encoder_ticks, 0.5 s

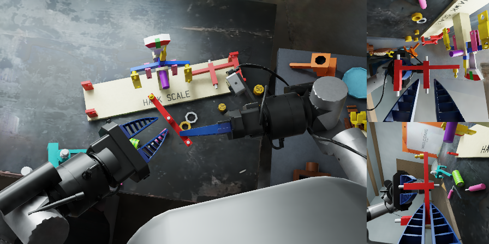R joints -17 -26 10 -65 -117 83 -123, 315 -44 124, 8 99 -6, 20 -7 -98, 8. L joints -6 49 -35 -122 68 22 -43, 334 9 160, 47 -81 -36, 88 44 16, 26. Camera 126 7 869, 28 -7 -96, -23 -97 0
1854,1754,2165,1305,715,2987,651,8,1983,2605,1651,655,2826,2294,1556,26

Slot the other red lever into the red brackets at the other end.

1854,1754,2165,1305,714,2987,651,0,1965,2571,1645,676,2801,2310,1544,26
